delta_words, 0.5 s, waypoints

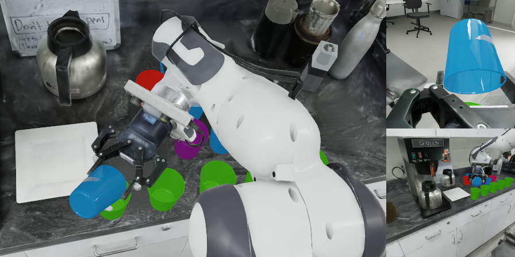R -52 703 314, -51 19 -84, -86 -1 52, 73. Camera 854, 13 83 54, 99 -15 0

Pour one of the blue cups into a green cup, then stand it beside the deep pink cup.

R left 2 down 2 tipnear 1 close 39
